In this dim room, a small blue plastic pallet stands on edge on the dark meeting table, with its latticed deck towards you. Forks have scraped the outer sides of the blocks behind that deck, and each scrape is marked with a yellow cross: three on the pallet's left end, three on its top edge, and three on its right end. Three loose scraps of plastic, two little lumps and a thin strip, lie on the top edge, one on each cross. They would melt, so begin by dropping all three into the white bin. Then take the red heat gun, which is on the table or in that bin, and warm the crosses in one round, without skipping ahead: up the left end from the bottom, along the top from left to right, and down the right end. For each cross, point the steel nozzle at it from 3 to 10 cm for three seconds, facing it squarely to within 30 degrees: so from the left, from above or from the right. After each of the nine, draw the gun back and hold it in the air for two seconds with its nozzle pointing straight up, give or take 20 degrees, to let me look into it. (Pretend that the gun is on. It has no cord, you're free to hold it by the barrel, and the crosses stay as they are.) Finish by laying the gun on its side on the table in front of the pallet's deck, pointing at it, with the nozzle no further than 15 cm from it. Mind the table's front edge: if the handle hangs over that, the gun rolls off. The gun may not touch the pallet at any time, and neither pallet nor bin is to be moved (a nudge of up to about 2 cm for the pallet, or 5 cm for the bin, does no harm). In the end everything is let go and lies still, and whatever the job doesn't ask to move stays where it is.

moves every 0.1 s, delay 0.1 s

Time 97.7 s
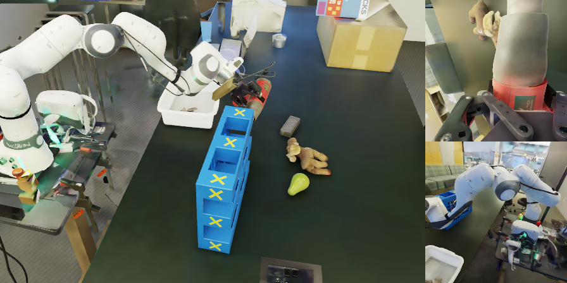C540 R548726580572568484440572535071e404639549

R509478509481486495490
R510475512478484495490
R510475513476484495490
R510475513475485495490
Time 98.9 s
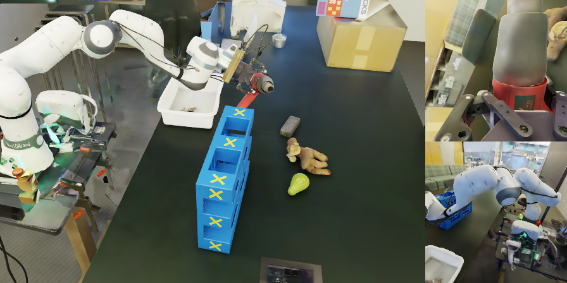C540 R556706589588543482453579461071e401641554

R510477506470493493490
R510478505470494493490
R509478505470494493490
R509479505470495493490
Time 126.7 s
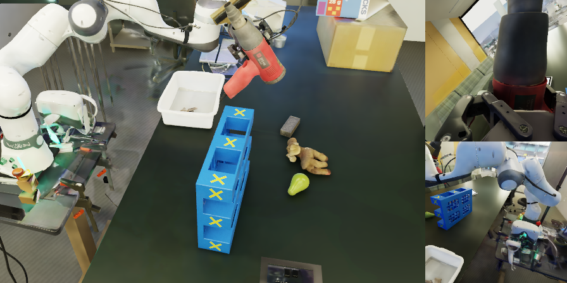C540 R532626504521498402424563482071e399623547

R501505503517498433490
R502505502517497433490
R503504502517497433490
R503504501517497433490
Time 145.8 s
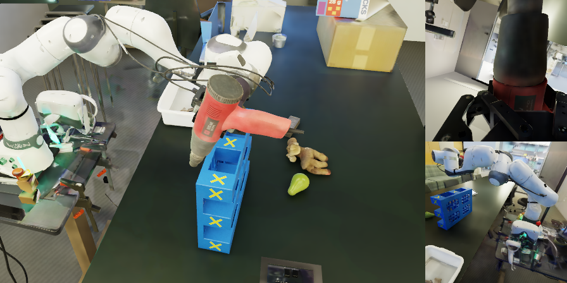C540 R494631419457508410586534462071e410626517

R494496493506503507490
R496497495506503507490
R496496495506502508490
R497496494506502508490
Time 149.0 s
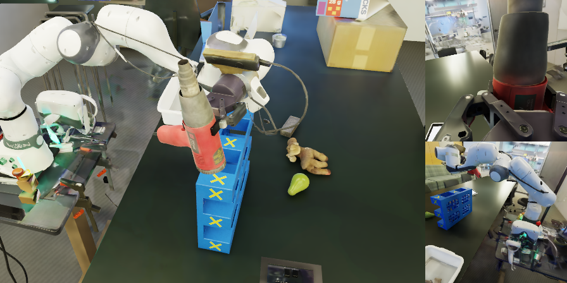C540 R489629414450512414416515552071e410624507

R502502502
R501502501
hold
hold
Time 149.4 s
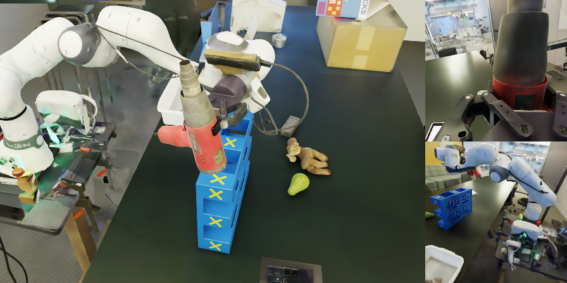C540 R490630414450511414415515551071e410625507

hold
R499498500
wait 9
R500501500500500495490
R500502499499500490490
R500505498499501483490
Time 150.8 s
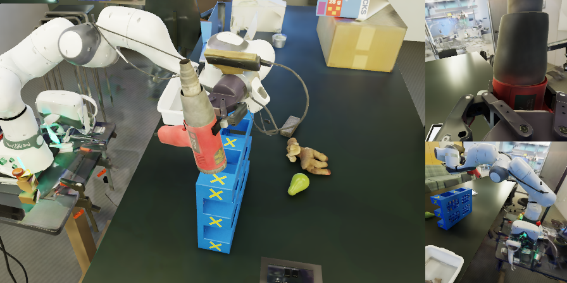C540 R490629414450511414416516551071e410625507

R500507497500502477490
R500511495502502473490
R500513493503502470490
R501515491503503469490
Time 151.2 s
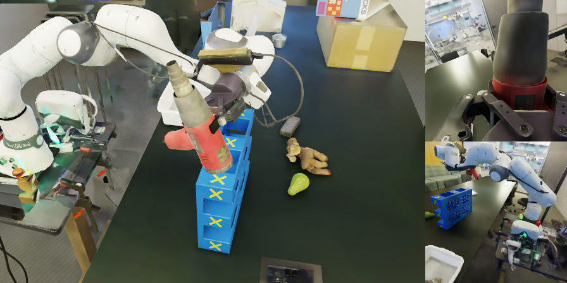C540 R489630415450517415422533553071e410624507

R501518490503503469490
R501521490503504469490
R502524490504504469490
R501525492505505469490
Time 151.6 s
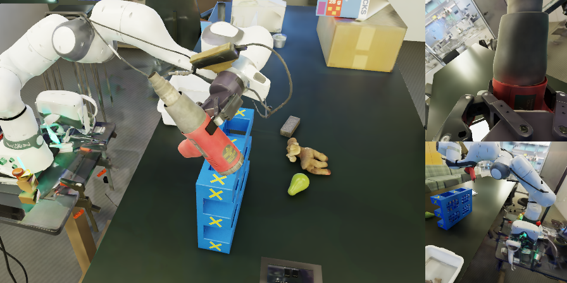C540 R489632412453529417436554555071e408620505

R501526492505506469490
R501526493505507470490
R501526493505508470490
R501527494506508470490
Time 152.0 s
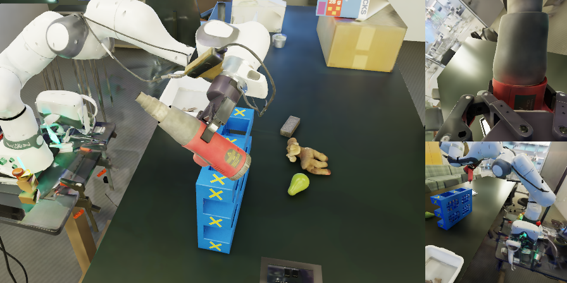C540 R489637409457540420456569558071e406617504

R502528494506509470490
R501528494506510470490
R501528495506511470490
R502529495507511470490
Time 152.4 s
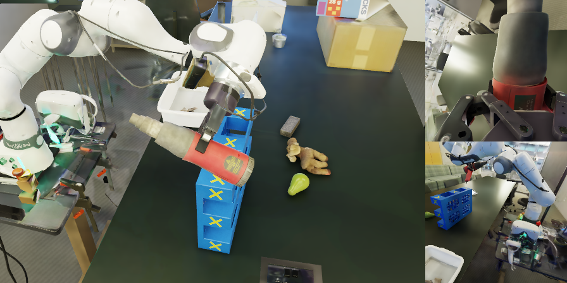C540 R489642406461551424481576562071e404614502

R502529496507512470490
R502529496508513470490
R502529497508513471490
R502529497508514471490
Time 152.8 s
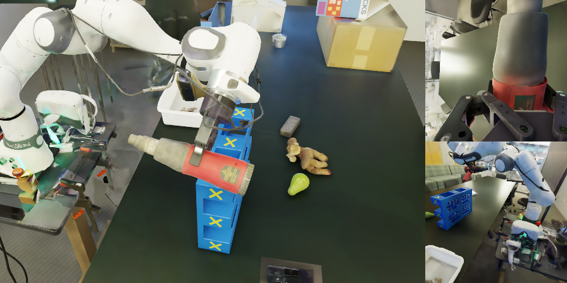C540 R488649402466562429508577564071e402611499

R503529497508515472490
R503529498508516472490
R503529498509516472490
R504529498509517473490
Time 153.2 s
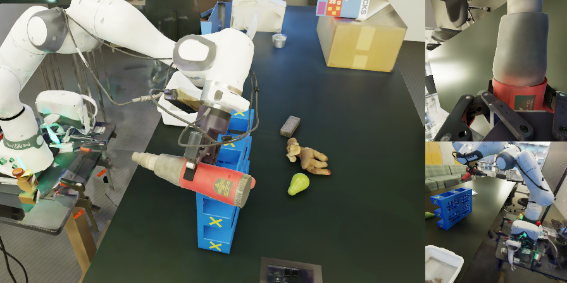C540 R487656398471571436534570563071e400609497

R503528498510517473490
R504528498510518473490
R504528498510519474490
R504528498510519474490
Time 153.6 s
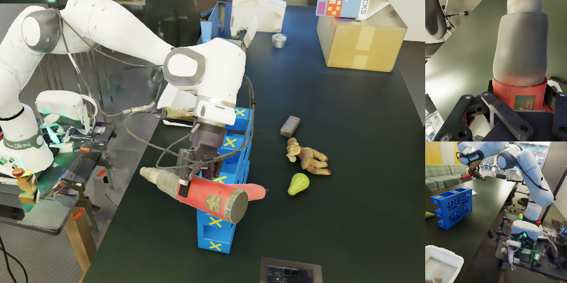C540 R487664394477580444558557558071e399608494

R505528498510520475490
R506528498511520475490
R506527498511521476490
R506527497512522476490
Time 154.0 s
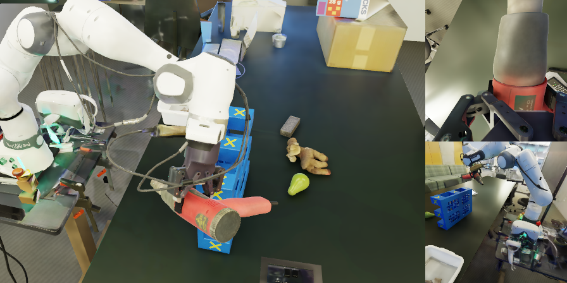C540 R486672391483587453577541549071e398608490

R507527496512522477490
R508528495512523478490
R509529494511523479490
R510530492511524479490
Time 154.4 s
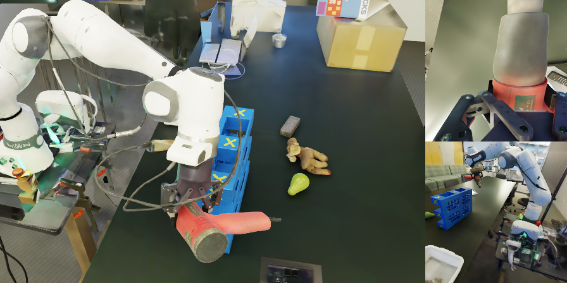C540 R484680388490593464591523534071e397608486

R511531492512524480490
R511531491512524481490
R511530490513525481490
R512528489513525482490
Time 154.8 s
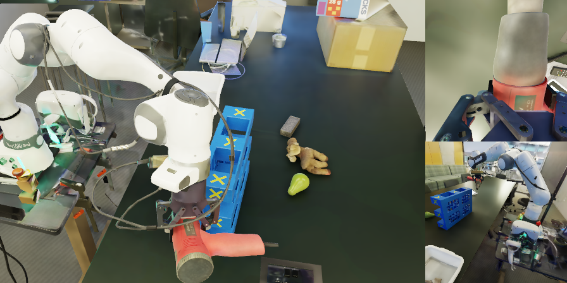C540 R483689384496597475599507515071e396611481

R513526488512524483490
R515517491509519486490
R517514492508517487490
R519511494508515488490
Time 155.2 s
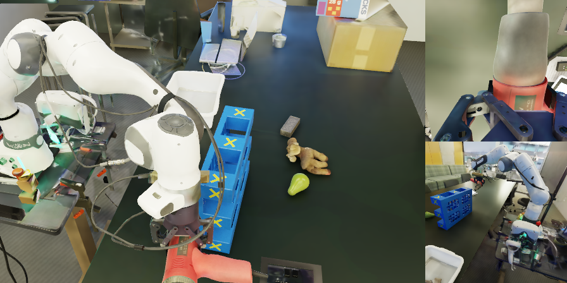C540 R481698380502599484600497495071e396614475

R519510495508514488490
R517509495507513489490
R516507496507512491490
R515505496506511491490
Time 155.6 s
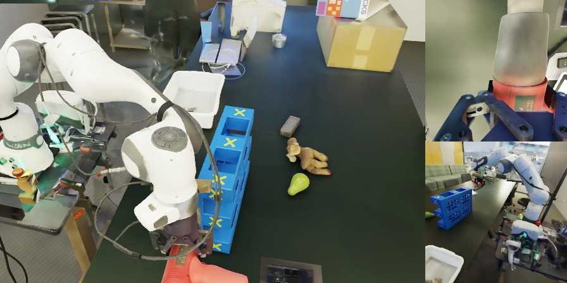C540 R482702379506599489599493485071e396617472

R516505497507511491490
R515505498507511491490
R514504499507510492490
R513501500506508493490
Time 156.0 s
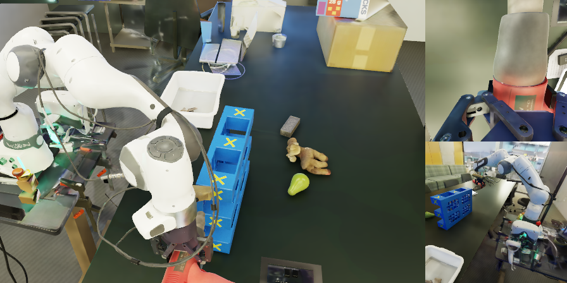C540 R482705377508599491597490478071e396620470

R514498502505506494490
R514496504505505494490
R514495505505505494490
R510496504504504495490
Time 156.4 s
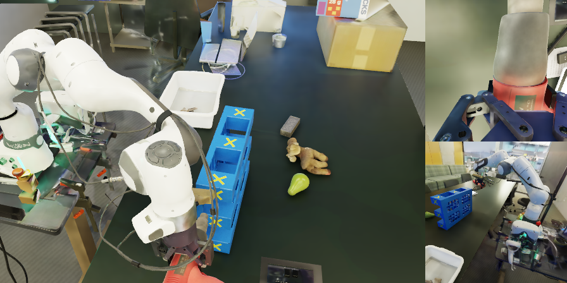C540 R484705377510599493596488475071e396621469

R505498501502503497490
hold
hold
hold
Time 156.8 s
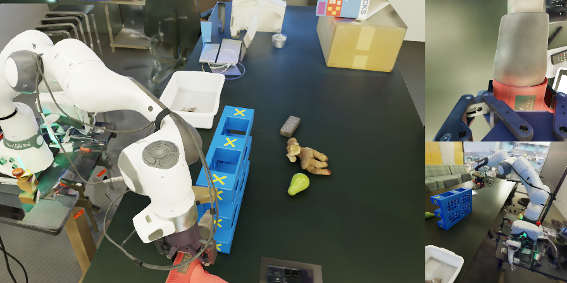C540 R486704377513599495595486471071e396621468

hold
hold
hold
hold
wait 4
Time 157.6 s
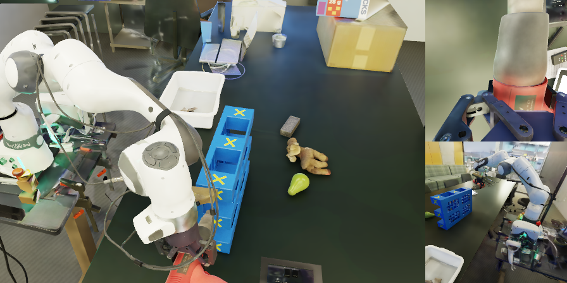C540 R486705377513599495595486471071e396622468

hold
hold
hold
hold
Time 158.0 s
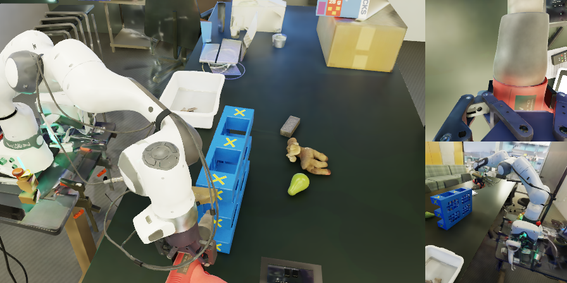C540 R486705377513599495595486471071e396622468

hold
hold
hold
hold
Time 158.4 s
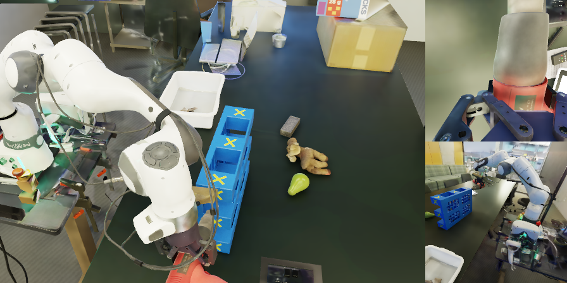C540 R486705377513599495595486471071e396622468

hold
hold
hold
hold
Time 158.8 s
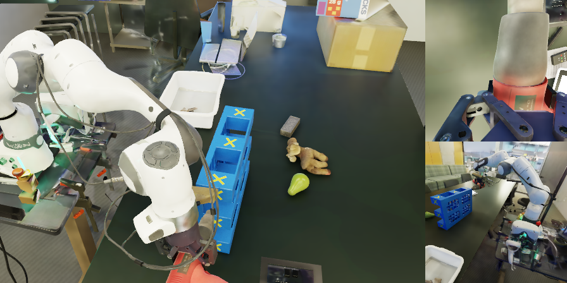C540 R486705377514599495595486471071e396622468

hold
hold
hold
hold
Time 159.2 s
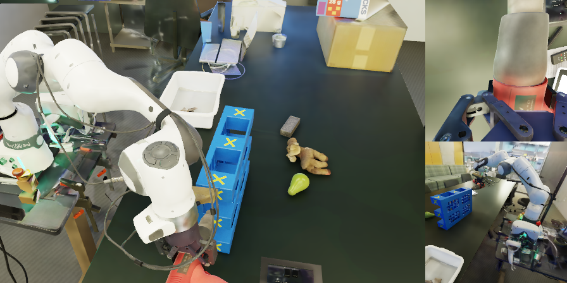C540 R486705377513599495595486471071e396622468

hold
hold
hold
R503499499500503497490
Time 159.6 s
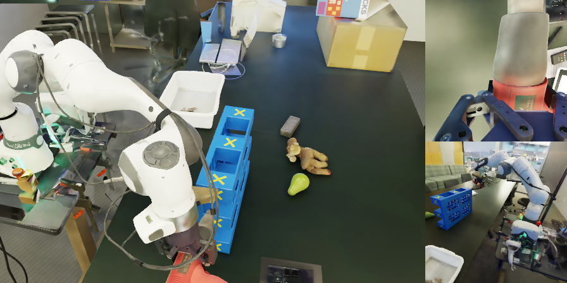C540 R486705377513599495595486471071e396622468

R506497497501506493490
R510495495502512487490
R512492495504516483490
R513491495505518480490
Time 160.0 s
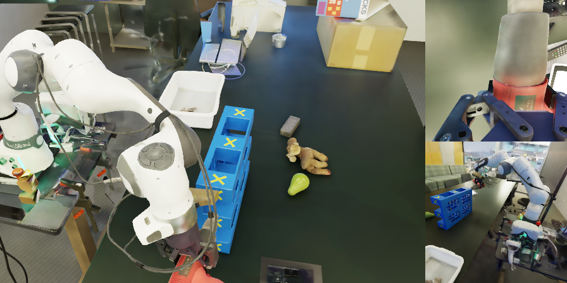C540 R488705375520598492592479466071e396621468

R513490497507519479490
R513490498508518478490
R513489498509518478490
R513489498510518478490
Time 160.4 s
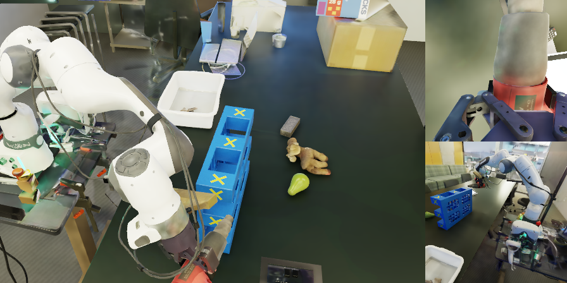C540 R492703372537592490578463450071e394617468

R514488498511518478490
R514488498511517477490
R514487498512516477490
R514487497512515477490
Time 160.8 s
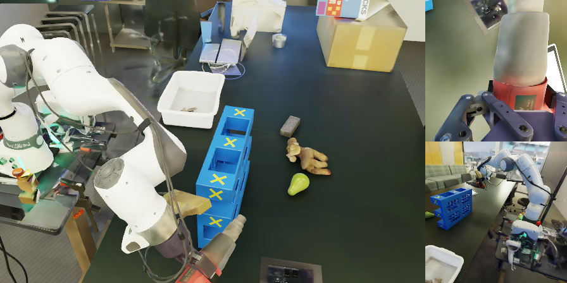C540 R496702370554584489559453434071e391615467

R513486497512513477490
R513486496513512477490
R513485495513512476490
R513484495514511476490
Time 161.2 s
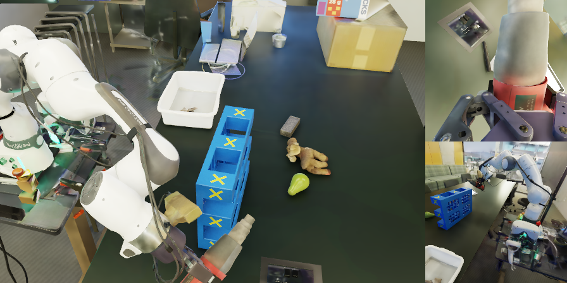C540 R499700368569572489538452421071e389615464

R513484494514511476490
R513484493514510476490
R513485492514510476490
R513486491515509476490
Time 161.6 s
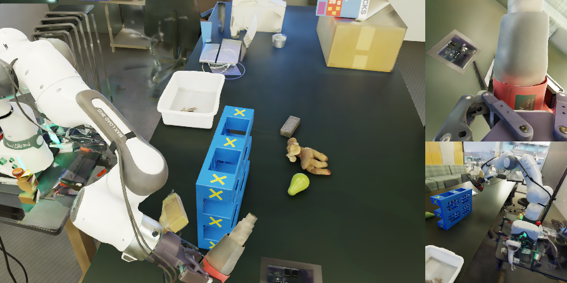C540 R502698368581557489518458411071e386616460

R513487490515509475490
R513486490516507475490
R513485490517506474490
R512482489517505473490
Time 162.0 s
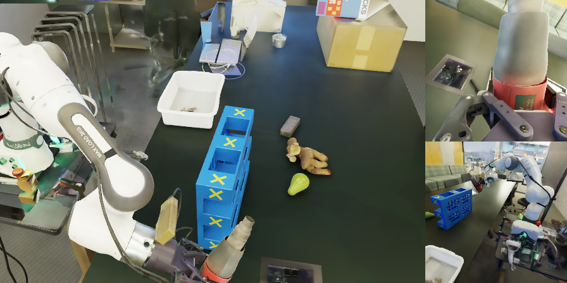C540 R504698367589543487501470405071e383617455

R512480487517504472490
R511480487514503474490
R509479486512502477490
R508479486507502482490
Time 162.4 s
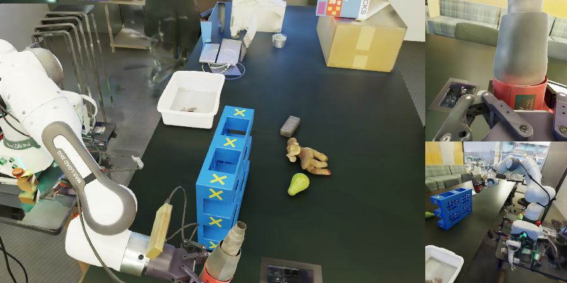C540 R505699368595528489492486401071e380620451

R508478486504501486490
R509477487502501488490
R509477487501500490490
R508478487501500490490
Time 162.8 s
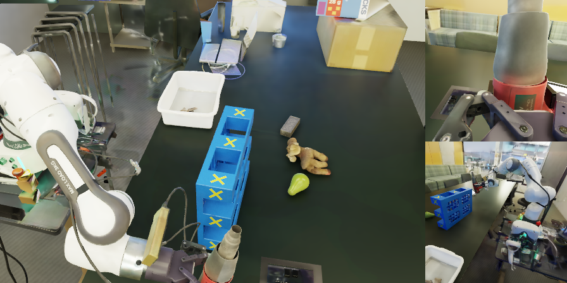C540 R505699367597523489491491401071e379622449

R507479487501500490490
R505483487501501492490
R503489490500501494490
R502495495500501497490
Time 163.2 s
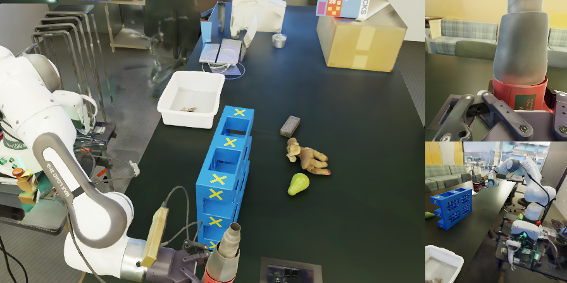C540 R507694365598516489490492401071e378623448

R502499500
R502501503
R502501504
R500500502
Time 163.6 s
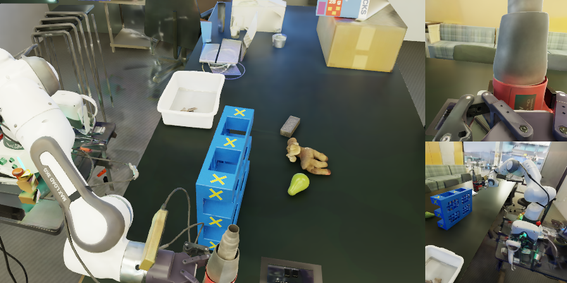C540 R507693364598514488489493401071e378625447

R499501501
hold
hold
hold
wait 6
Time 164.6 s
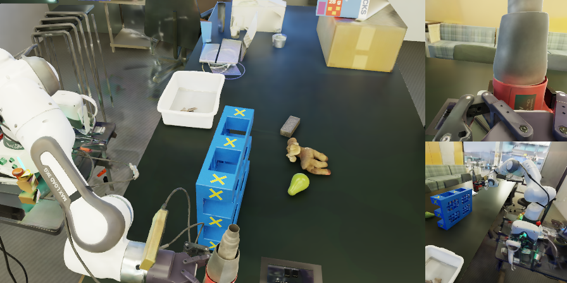C540 R507693364598514488489492401071e378625447

hold
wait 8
R500502502496499501490
R500503501491499502490
R499507502484498503490
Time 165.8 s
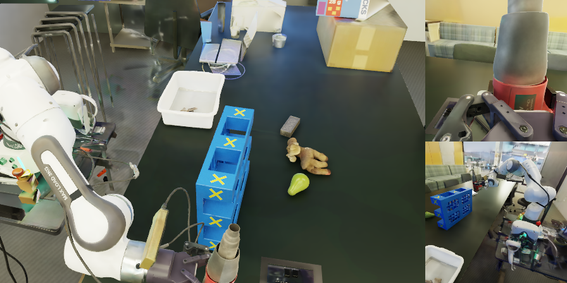C540 R507694364598515488489491401071e378624448

R497511503479497504490
R496515504476497504490
R495519505474497505490
R494521506474496505490
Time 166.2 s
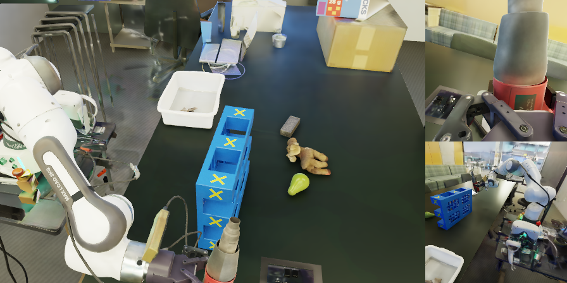C540 R506697365598516487492471404071e379624448

R494523507474496505490
R494525508474496505490
R494527508473496505490
R494529509473495505490
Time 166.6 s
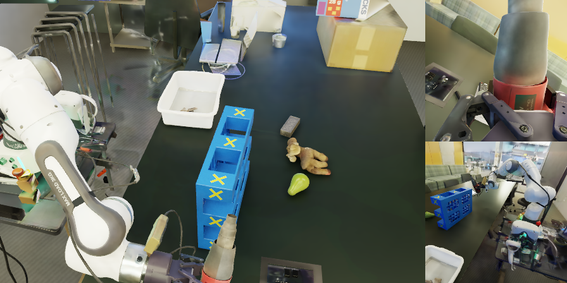C540 R504703366597519486498448415071e379624448

R494531510473495505490
R494533510474494505490
R494535510474494504490
R494537510474494504490
